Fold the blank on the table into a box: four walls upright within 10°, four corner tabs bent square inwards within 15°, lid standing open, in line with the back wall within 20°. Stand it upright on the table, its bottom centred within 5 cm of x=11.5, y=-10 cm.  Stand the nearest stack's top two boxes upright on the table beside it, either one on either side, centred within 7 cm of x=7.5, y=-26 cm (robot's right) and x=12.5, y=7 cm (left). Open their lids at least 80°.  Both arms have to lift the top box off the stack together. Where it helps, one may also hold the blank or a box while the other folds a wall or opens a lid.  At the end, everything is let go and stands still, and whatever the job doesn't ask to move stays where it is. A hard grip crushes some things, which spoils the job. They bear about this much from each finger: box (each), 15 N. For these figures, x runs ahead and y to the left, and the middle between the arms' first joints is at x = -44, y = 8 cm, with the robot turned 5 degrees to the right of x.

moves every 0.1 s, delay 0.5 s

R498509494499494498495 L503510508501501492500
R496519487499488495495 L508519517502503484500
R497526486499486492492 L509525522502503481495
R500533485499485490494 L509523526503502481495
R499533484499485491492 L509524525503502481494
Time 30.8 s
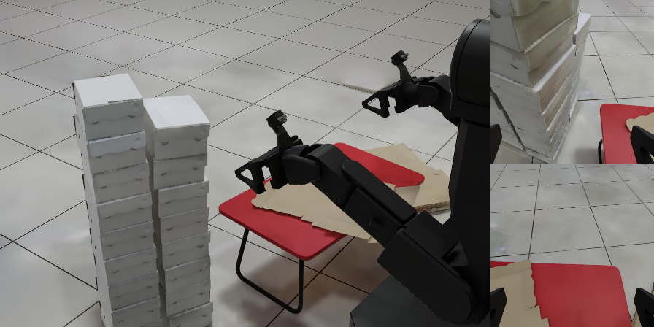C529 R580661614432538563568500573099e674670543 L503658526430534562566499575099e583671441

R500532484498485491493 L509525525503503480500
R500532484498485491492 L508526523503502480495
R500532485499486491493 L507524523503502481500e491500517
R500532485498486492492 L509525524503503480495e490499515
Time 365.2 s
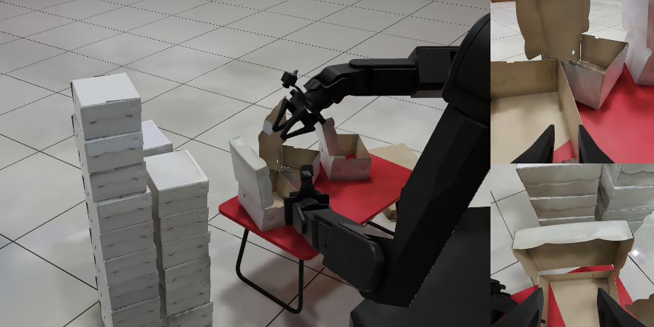C529 R519664573425560470463500593041e630632602 L528701565482521596598501518018e551662448

R533488506502513496500 L503476478503499501500
R528489503501508498500 L502480480503499502500
R526491501501507499500 L504481480498498500500
R525491505501510498500 L504477482495496499500
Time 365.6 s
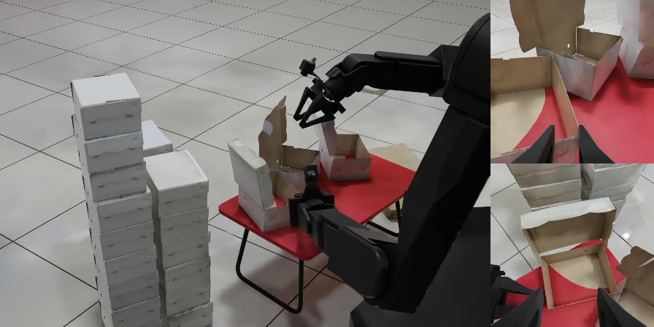C529 R530659576425564481477502597041e642635604 L532701561483525595598500518018e552662444

R527491503501509498500 L503468482497496501500
R518493502501505499500 L503476488
R509495499 L501477492500498501500
R505498502 L497479492499497500500
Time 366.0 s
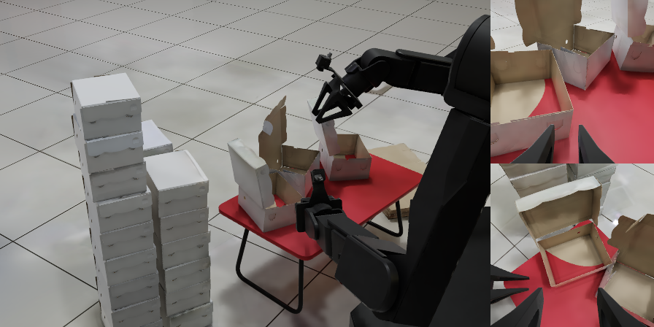C529 R540656577427568492491502600041e649638603 L535700553482528594598499518018e555661435

R505500503 L499479491500498501500
R505500503 L499482492500498501500
R505500503 L498482493500498501500
R503500503 L497482494500499501500
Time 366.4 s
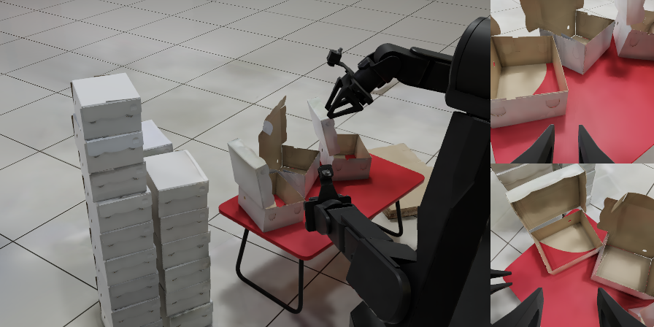C529 R546654578429570500501501600041e652639602 L538696547479537591597499523018e557661429

R502500501 L497483494500499501500
L496483494500498502500
L497484496
L496484499503499502500
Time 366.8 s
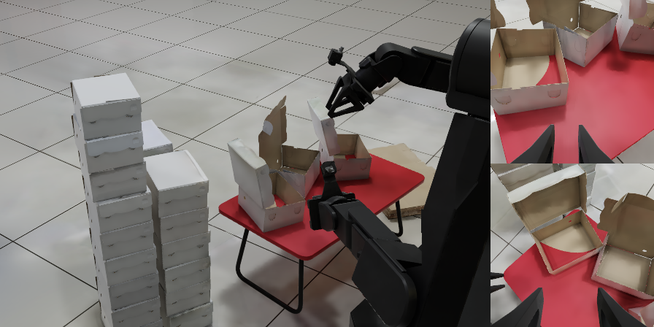C529 R547654578429570500501501600041e653639602 L540694544478542588597499525018e559660426

L494486500503499501500
L493487500
L494487500503500502500
L494487500502500502500
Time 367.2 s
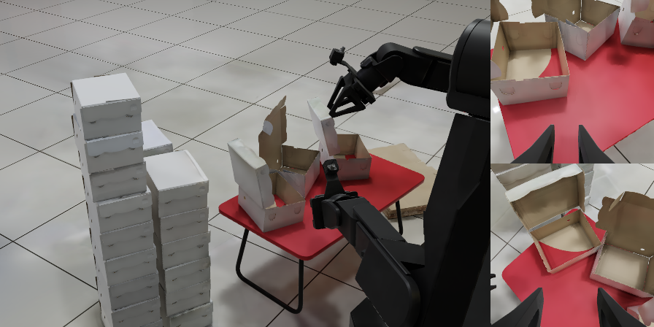C529 R548654578428570500501501600041e653639602 L541693541477546586596499527018e559660424

L495490500
L497493502
L498496502
L499498501
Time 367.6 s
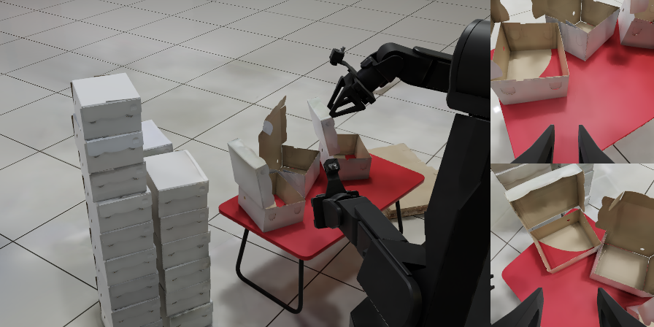C529 R548654579429570500502501600041e654639602 L540693541476546586596500527018e560660424

hold
R500500500500500500540 L499499500501500500540
R500500500500500500540 L499499500501500500540
R500500500500500500540 L499501499500500500540
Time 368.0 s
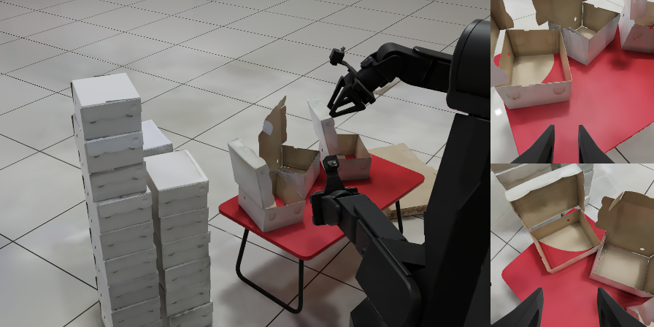C529 R548654579428570500502501600041e654639602 L540690541476545586596500527018e559659423

R500500500500500500526 L500501500499500500540
R500500500500500500515 L500501500500500500538
R500500500500500500506 L501500500500500500522
L501501500500500500507
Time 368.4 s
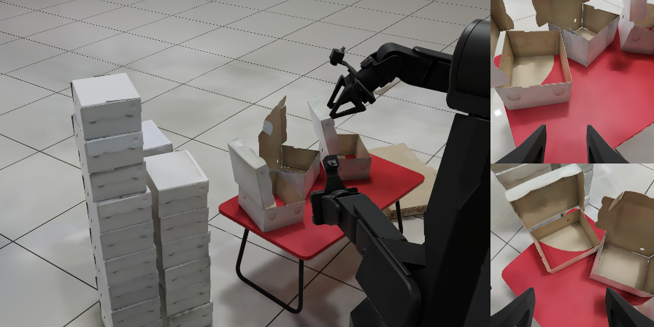C529 R548654579429570500502501600064e654639602 L539690541476544586596500527040e559659423

hold
hold
hold
hold
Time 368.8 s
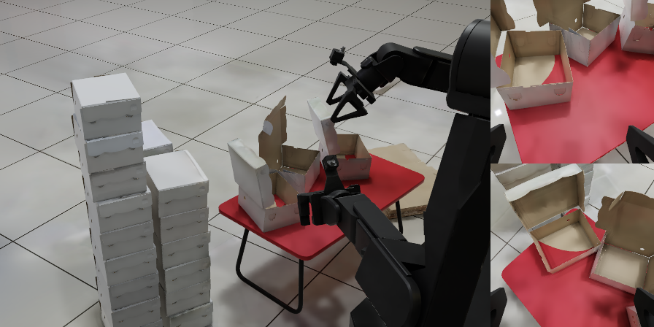C529 R548654579429570500502501600099e654639602 L539690540475544586596500527092e559659423

hold
hold
hold
hold
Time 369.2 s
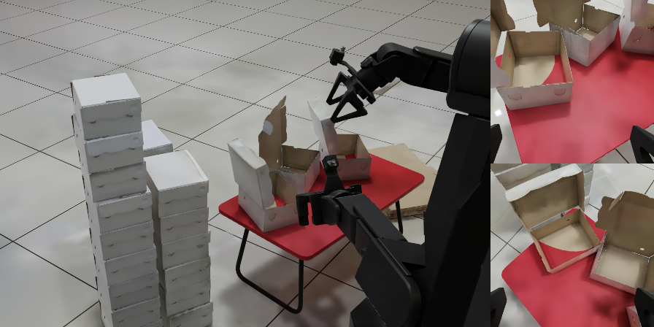C529 R548654579429570500502501600099e654639602 L539690541475544586596500527099e559659423

hold
hold
hold
hold
